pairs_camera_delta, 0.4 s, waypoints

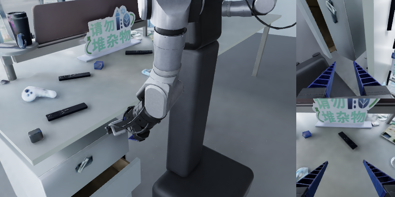R 95 -333 1290, -71 28 65, 52 -42 74, 103. L -78 123 855, -48 45 75, -41 -87 26, 53. Camera 754, 0 -86 -51

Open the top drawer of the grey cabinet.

L: position x=-1 y=+12 z=+30 rotation rx=+8.8 ry=-7.5 rz=-7.3 grip=-1
